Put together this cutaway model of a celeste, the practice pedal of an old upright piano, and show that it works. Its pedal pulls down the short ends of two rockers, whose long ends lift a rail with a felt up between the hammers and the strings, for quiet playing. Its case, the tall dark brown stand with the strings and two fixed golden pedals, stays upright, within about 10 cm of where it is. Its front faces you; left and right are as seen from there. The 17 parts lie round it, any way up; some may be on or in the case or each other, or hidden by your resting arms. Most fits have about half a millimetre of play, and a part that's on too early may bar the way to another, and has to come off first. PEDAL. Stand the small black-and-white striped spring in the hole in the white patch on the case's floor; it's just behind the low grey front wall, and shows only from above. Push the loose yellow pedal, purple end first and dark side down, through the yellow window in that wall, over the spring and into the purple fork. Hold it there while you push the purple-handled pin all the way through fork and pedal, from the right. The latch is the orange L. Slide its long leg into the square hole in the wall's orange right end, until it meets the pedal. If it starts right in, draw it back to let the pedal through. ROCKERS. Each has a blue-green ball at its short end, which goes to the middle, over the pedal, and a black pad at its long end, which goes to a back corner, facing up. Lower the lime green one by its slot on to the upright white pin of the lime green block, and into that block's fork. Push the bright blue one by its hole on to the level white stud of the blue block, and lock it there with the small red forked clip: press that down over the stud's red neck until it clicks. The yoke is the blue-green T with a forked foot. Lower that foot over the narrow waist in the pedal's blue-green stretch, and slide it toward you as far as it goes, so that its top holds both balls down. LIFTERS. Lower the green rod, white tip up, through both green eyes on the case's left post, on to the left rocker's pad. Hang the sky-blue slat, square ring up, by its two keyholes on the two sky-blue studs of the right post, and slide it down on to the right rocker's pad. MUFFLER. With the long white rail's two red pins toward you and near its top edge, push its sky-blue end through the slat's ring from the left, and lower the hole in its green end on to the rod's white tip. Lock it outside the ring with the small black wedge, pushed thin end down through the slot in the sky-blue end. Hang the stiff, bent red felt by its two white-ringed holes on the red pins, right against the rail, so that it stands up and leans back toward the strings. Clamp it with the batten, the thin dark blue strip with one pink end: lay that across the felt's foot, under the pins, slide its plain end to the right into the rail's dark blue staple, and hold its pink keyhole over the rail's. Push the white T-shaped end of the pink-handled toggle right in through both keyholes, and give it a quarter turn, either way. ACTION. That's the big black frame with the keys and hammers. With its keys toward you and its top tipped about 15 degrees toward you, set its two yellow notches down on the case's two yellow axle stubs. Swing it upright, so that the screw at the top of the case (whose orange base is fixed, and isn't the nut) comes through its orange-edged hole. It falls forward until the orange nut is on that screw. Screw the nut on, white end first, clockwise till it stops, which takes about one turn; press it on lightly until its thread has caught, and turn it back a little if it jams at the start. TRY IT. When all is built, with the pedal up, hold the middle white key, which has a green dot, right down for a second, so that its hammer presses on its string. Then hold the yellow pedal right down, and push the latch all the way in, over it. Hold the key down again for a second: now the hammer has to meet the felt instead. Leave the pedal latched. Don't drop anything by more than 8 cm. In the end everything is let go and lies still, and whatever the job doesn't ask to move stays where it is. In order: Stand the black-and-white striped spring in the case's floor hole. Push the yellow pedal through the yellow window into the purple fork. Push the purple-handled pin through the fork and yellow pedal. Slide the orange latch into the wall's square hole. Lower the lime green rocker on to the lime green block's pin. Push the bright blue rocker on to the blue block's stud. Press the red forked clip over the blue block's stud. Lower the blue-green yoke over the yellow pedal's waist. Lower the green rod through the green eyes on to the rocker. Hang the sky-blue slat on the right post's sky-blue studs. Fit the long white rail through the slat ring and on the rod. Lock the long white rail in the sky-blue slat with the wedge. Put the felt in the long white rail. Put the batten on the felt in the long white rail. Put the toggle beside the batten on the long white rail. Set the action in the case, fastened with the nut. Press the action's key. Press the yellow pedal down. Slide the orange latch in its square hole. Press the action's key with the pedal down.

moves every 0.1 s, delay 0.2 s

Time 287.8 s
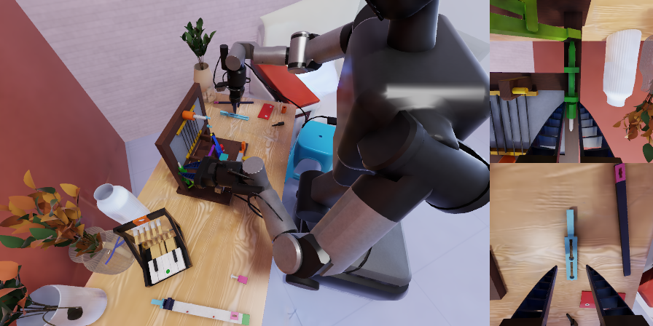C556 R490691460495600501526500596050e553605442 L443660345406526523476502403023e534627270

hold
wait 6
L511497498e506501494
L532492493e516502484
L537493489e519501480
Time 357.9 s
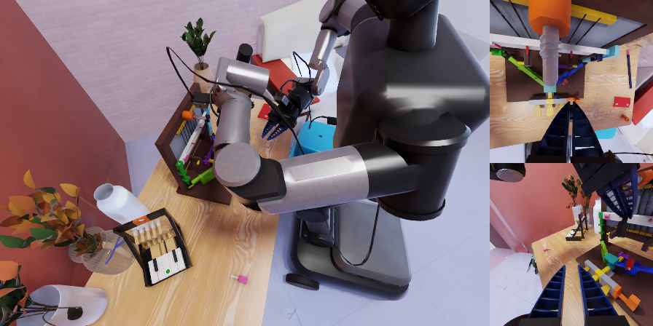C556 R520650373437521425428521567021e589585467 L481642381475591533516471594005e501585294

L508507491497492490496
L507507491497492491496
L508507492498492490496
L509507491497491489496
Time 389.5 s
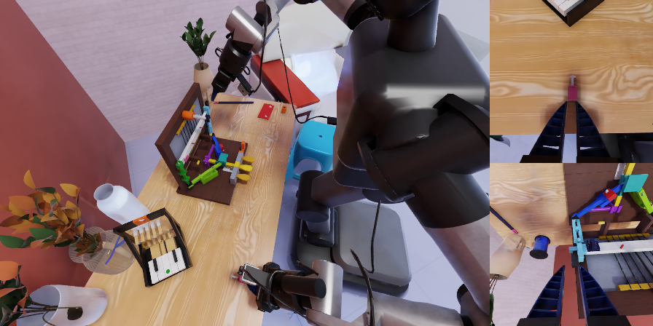C556 R469639418456589510470496405023e549552451 L504693260444582516527500596014e598602238

R545561544481533482500e519531519
R552561548480537483500e524532520
R558559550480540483500e529530520
R561555553482542485500e532528517
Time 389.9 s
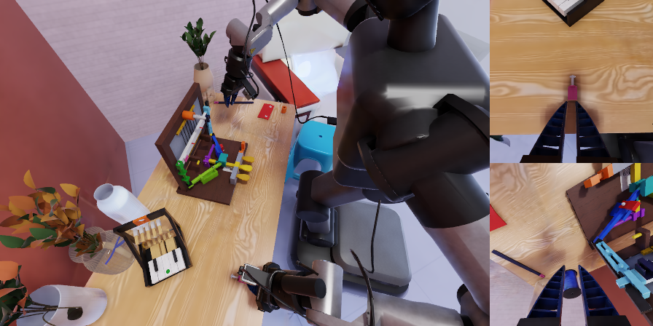C556 R485661433480598499432485428023e555563457 L504693260444582516527500596014e598602238

R560549555485543487500e534524515
R561542556488542489500e534520513
R557533556492539492500e533515510
R553526554495534493500e530511508
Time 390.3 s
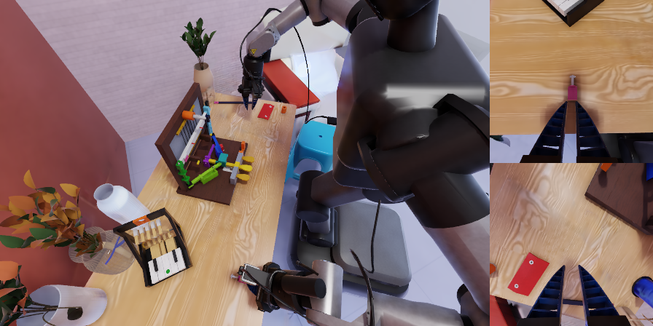C556 R509681452494598479402490483023e568573464 L504693260444582516527500596014e598602238

R546519548498528495500e525508505
R535512538500521497500e519504504
R522507524500513498500e511502502
R509503511500505499500e504502501
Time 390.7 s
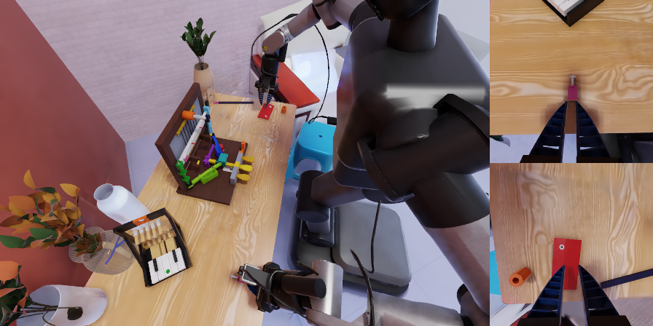C556 R529691471491597475404499528023e579577467 L504693260444582516527500596014e598602238

R502501503
hold
hold
hold
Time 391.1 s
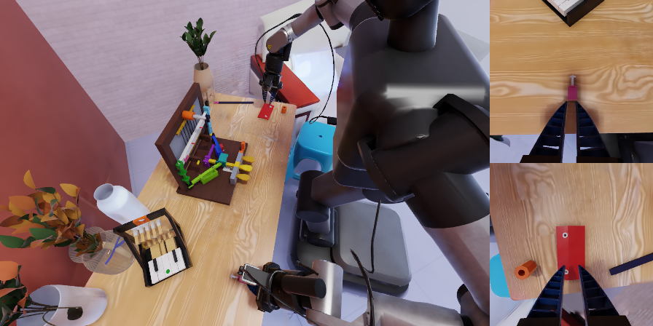C556 R532692476491597476407500536023e581577467 L504693260444582516527500596014e598602238

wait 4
R500500500500500500540
R500500500500500500540
R499500500500500500540
R499500500500500500526
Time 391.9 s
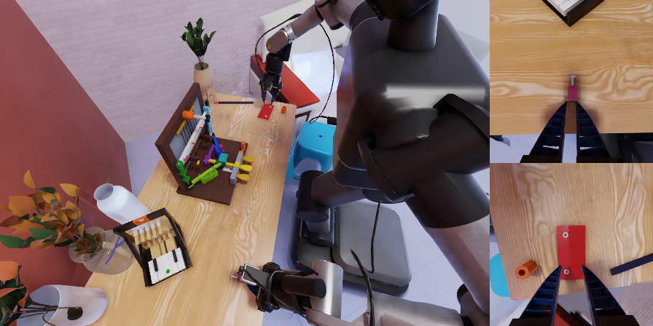C556 R533692476491597476407500535044e581578467 L504693260444582516527500596014e598602238

R500500500500500500513
hold
hold
hold
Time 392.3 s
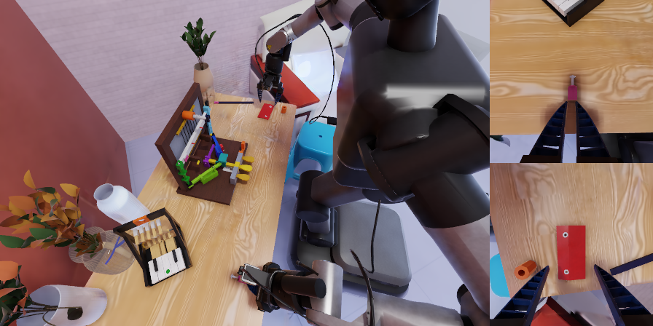C556 R532692476491597476407500536079e581578467 L504693260444582516527500596014e598602238

hold
R499505499
R499511498
R500516497
R501516498
R501515498
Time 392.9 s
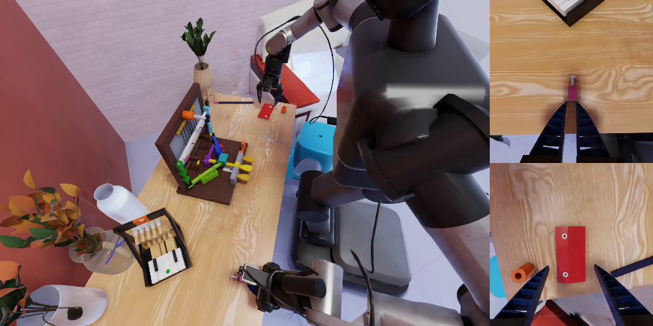C556 R532694475491597476406500535079e580579467 L504693260444582516527500596014e598602238

R501511499
R501510498
R500510498
R500511497
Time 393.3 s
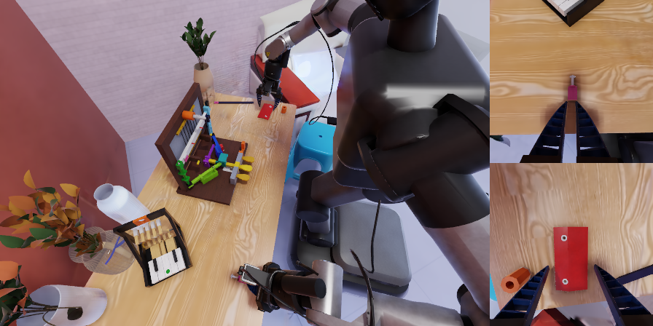C556 R532699474491597476406500535079e579583466 L504693260444582516527500596014e598602238

R501508499
R501506499
R501505499
R501505499
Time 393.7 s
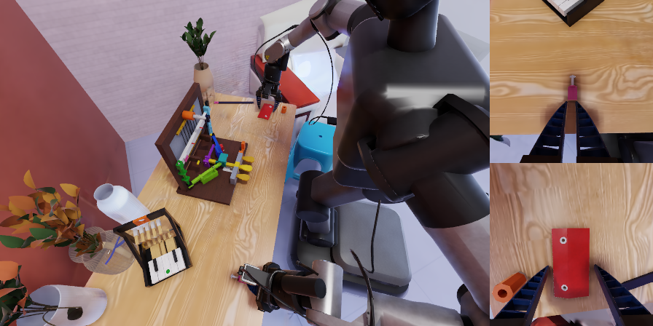C556 R531702474491597476406500535079e578586465 L504693260444582516527500596014e598602238

R501504500
R501503500500500500460
R502503500500500500460
R502503499500500500460
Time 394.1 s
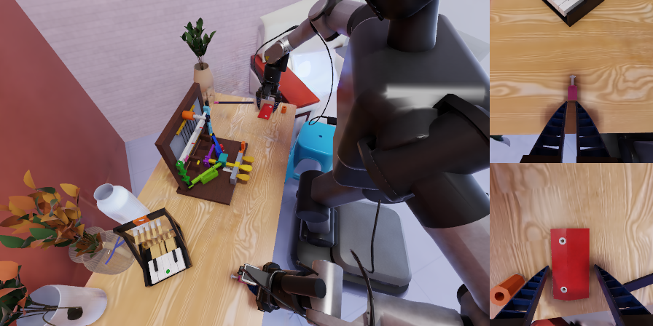C556 R531703474491597476407500535073e577587464 L504693260444582516527500596014e598602238

R501501501501501500460
R501500501500501500460
R502500500500500500460
R501495500
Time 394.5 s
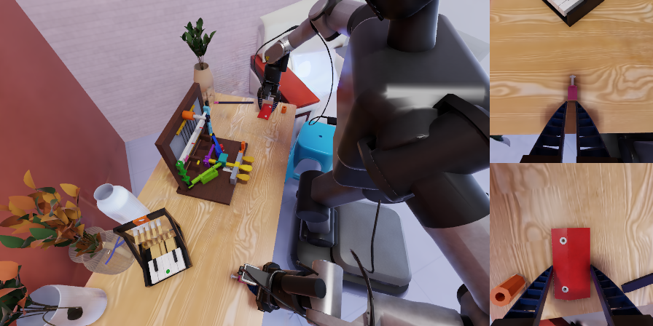C556 R531703473490597476407500536063e577587465 L504693260444582516527500596014e598602238

R501489500e503490503
R500485501
R499485500
R499489500
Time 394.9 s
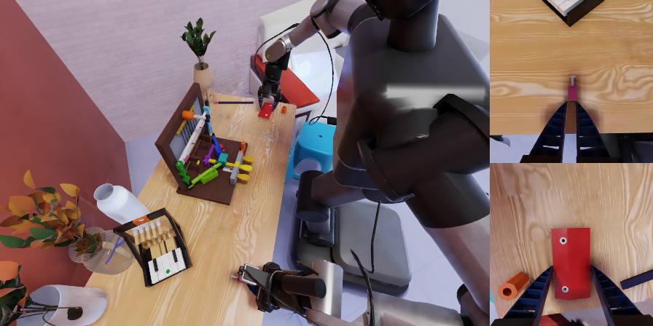C556 R532700473490597476407500536063e579584466 L504693260444582516527500596014e598602238

R500495500
hold
hold
hold
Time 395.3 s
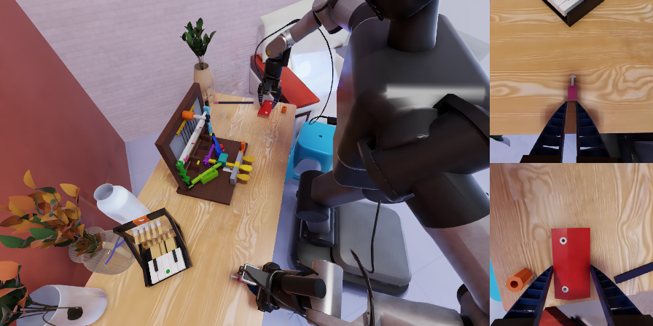C556 R531697474490597476407500536063e580581466 L504693260444582516527500596014e598602238

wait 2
R498500498500499500490e499500500
R493500493500496503490e499498500
R485500484500494507490e500496501
R479499476500492510490e502494501
R476497468499489513490e502493502
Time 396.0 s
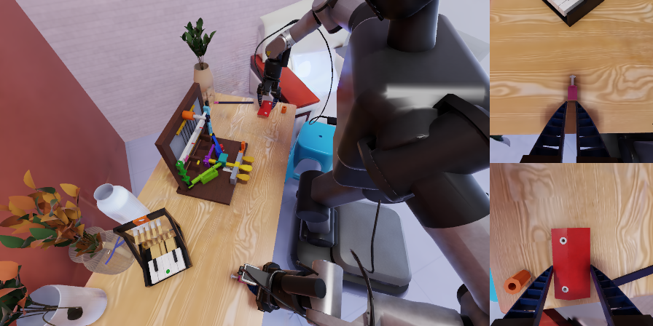C556 R530697473489596476406498534063e579581466 L504693260444582516527500596014e598602238

R474494462499488515490e502492502
R476491457499489515490e503490502
R477486451498490516490e503490502
R480482449498490517490e504489502
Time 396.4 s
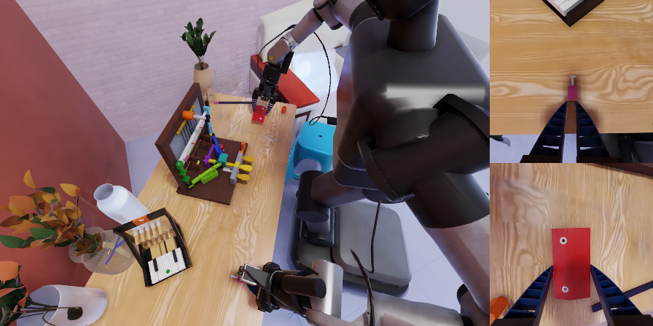C556 R519695459474593473404478518063e580577467 L504693260444582516527500596014e598602238

R484479449498492517490e504489502
R488477450498494516490e504489502
R493475453498495514490e504490501
R496473458499497513490e504490501
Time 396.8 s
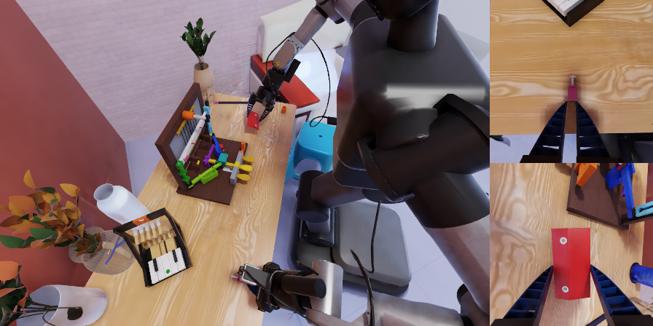C556 R511689441457584467410457507063e582574468 L504693260444582516527500596014e598602238

R498474465499499512490e504491501
R501477471499500509490e504493501
R502480478499500507490e504494501
R501484485499501505490e503495500
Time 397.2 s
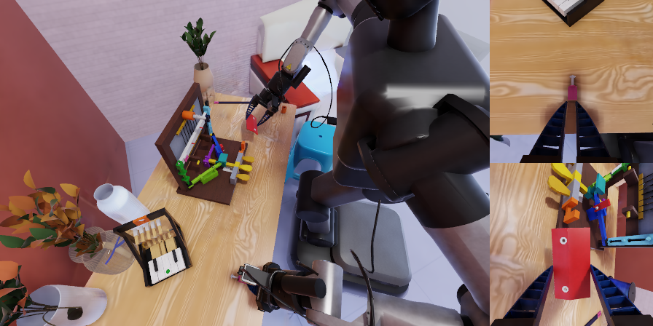C556 R508677423442573464421439504063e583569468 L504693260444582516527500596014e598602238

R501491492500501503490e501497500
R501496496e500499500
R500499499
hold
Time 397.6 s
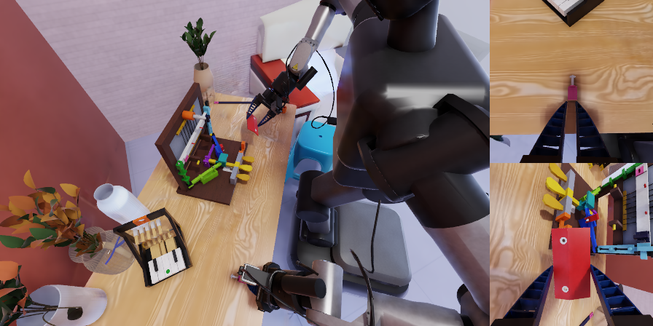C556 R509672418437569464425434505063e584568469 L504693260444582516527500596014e598602238

hold
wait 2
R495499498500499502490e498503500
R484498489501497506490e493511499
R469496477502496511490e485522496
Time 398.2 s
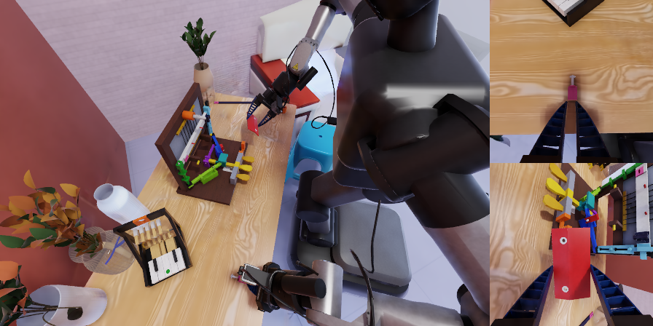C556 R509671417437569464425434505063e584569468 L504693260444582516527500596014e598602238

R458493465502496515490e479533493
R450488456502497519490e475542488
R446482450501499521490e474549482
R445476448501502522490e475553476
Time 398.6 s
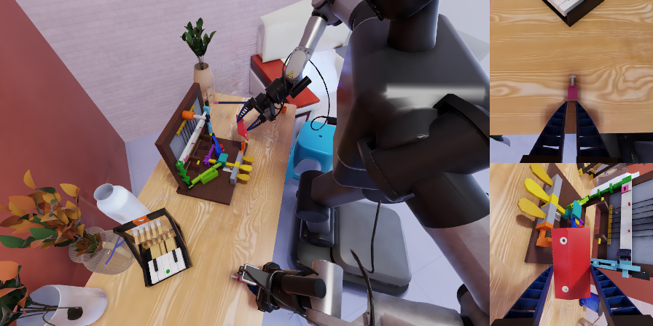C556 R494668407427557463439421498063e578578466 L504693260444582516527500596014e598602238

R448472452501506521490e478555469
R454471459499510518490e483554464
R461473469498514515490e487551460
R469478480499516511490e491545459
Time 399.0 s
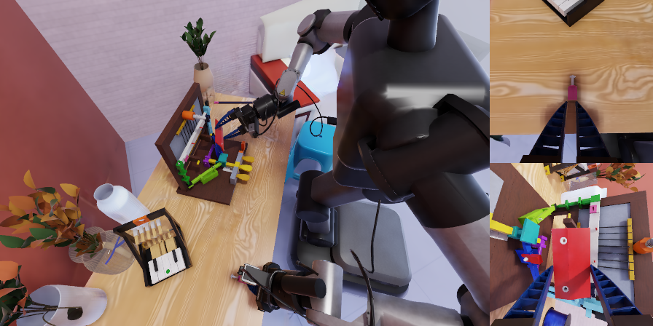C556 R472657388411533468466406497063e568599456 L504693260444582516527500596014e598602238

R478484488499516506490e495538460
R485490495498515503490e498530465
R491495498498512501490e500521472
R496499500499507500490e500512483
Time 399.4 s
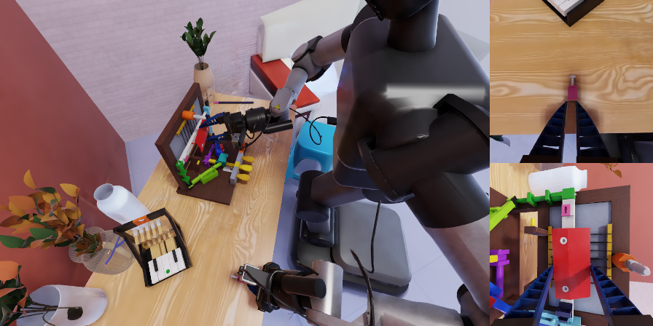C556 R460648380403519489480402502063e564615441 L504693260444582516527500596014e598602238

R499501501500503499490e501505493
R500502502
hold
hold
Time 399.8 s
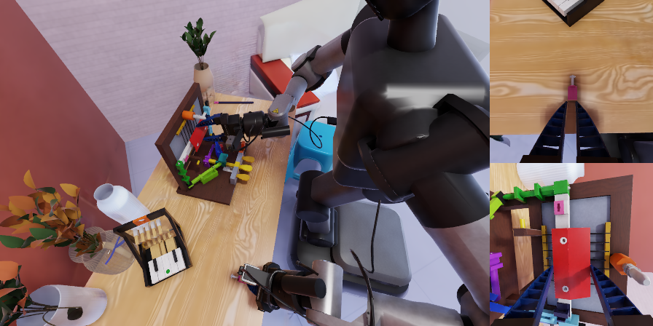C556 R458647380402519497481402505063e564620434 L504693260444582516527500596014e598602238

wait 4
R499501501499501501490
R497501502
R496502502
R497501501
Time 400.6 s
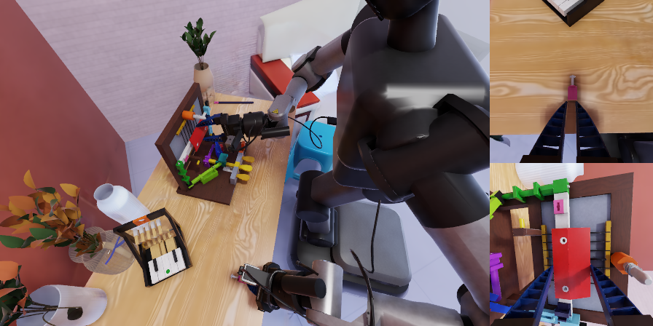C556 R458648380402519498481402506063e564621434 L504693260444582516527500596014e598602238

hold
R499498499
R499498499
R499498499
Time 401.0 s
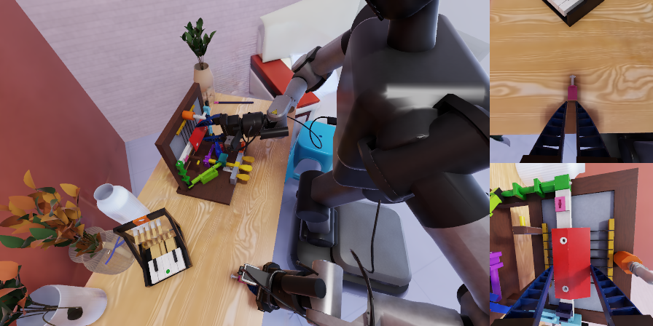C556 R457648381402519498481402506063e564621434 L504693260444582516527500596014e598602238

R499498499
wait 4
R499500500
R497499500500500501490
R497499500
R497500501
R498500501
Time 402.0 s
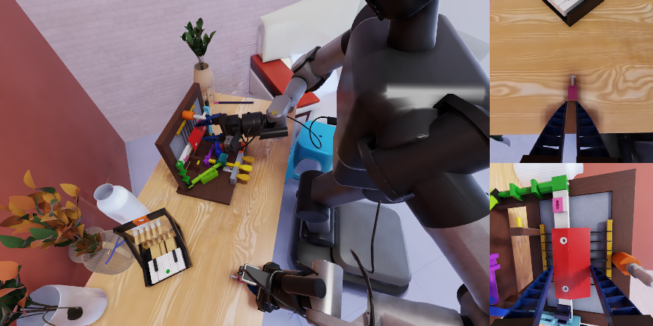C556 R457648381402518498482402506063e564621433 L504693260444582516527500596014e598602238

R498500501
R498501501
R498501501
R498500501
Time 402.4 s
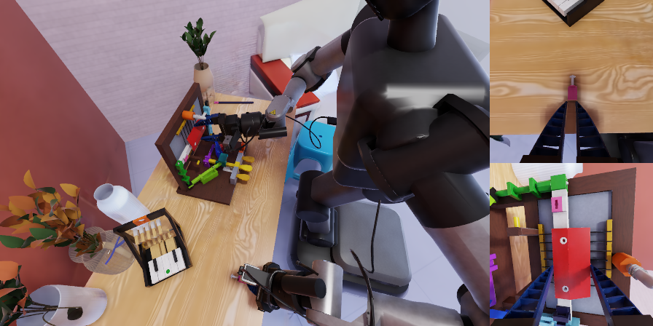C556 R456648381402518498482402506063e563620433 L504693260444582516527500596014e598602238

R498500500
hold
hold
hold
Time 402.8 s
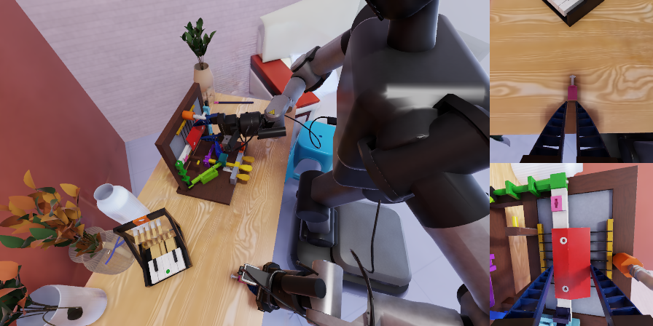C556 R455648381402518498482402506063e563620433 L504693260444582516527500596014e598602238

hold
R498500501
R497500501
R497500501500500499490
R497500501
R497499501
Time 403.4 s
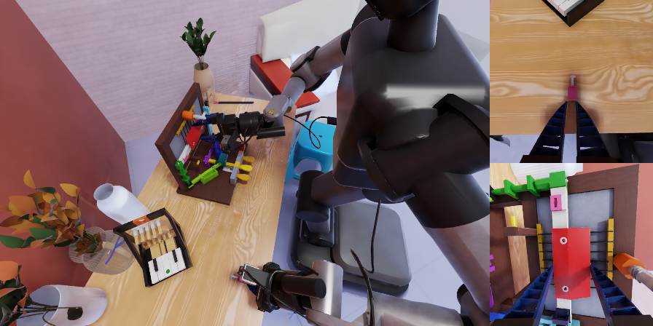C556 R454648381402518498482402506063e562620433 L504693260444582516527500596014e598602238

R497500501500500499490
R497500501
R497499502
R498500501
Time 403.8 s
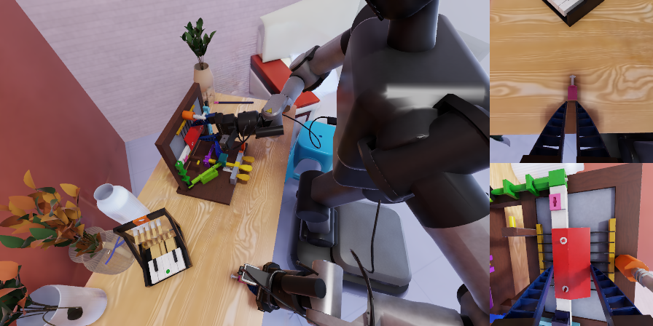C556 R453648381402519498480402506063e562620433 L504693260444582516527500596014e598602238

hold
hold
hold
R500500501500500499514
R500500501500500499511
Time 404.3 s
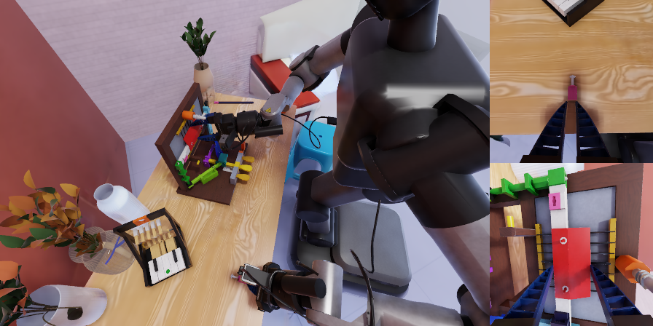C556 R453648382402520498480402506063e561619433 L504693260444582516527500596014e598602238

R500499501500500500509
hold
hold
hold
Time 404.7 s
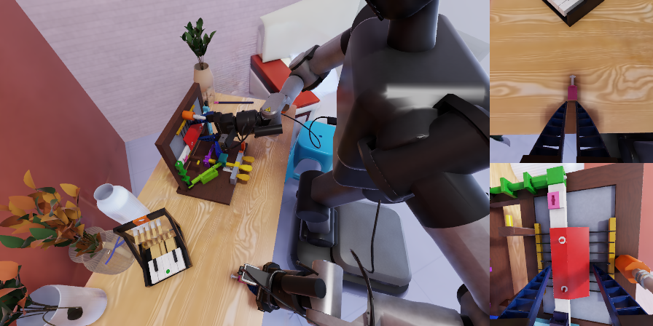C556 R452648382402520498480402506073e561619433 L504693260444582516527500596014e598602238

R504500500
R506500499
R509501499
R510500500
R509500500
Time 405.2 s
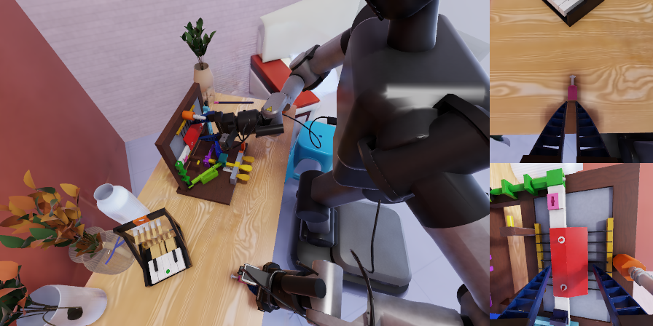C556 R454647382402520498480402506073e562619434 L504693260444582516527500596014e598602238

R508500500
R508500500500500501500
R506500500
R505502500
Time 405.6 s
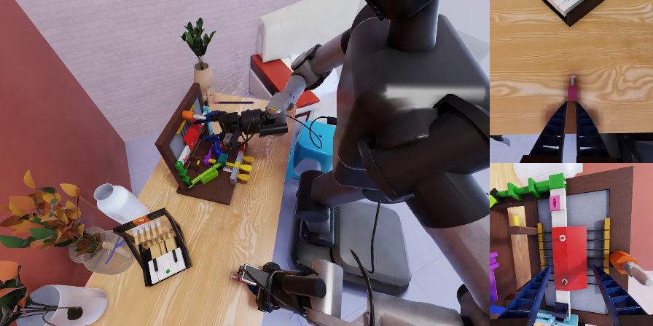C556 R457646382402519498480402506073e563619435 L504693260444582516527500596014e598602238

R505500500
R506500500
R506500500
R506501501
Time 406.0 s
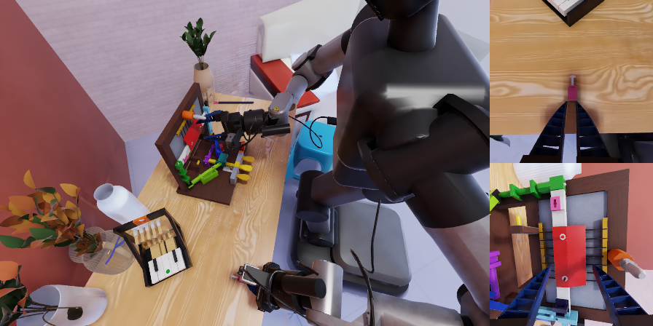C556 R459646382402519498481402507073e565620435 L504693260444582516527500596014e598602238

R506501501
R506500500
R506500500
R505500500
